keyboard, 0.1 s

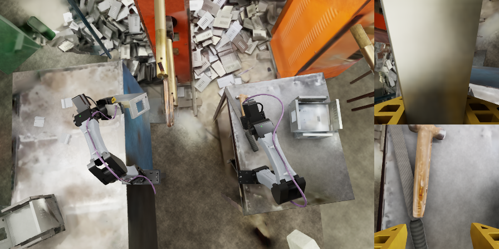R 262 1092 259, 17 90 40, 94 -27 21, 56. L -419 1078 336, 35 75 56, 15 54 -83, 34. Camera 1257, -5 98 21, 100 5 0

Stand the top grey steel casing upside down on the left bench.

R> d3 r1 w1 L> a3 f2 w4 i1 x34
